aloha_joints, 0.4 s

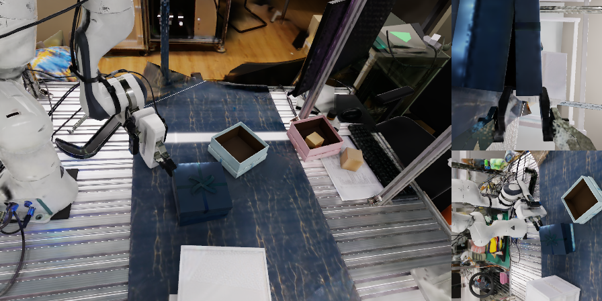R joints 40 21 1 -156 -78 97 128, 345 -3 101, 50 -85 -16, 12 -11 99, 28. Camera 317 -508 773, 22 63 -74, 97 -17 15
[0.707, 0.366, 0.025, -2.715, -1.366, 1.693, 2.241, 0.34]

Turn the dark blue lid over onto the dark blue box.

[0.727, 0.367, 0.043, -2.731, -1.330, 1.692, 2.244, 0.27]
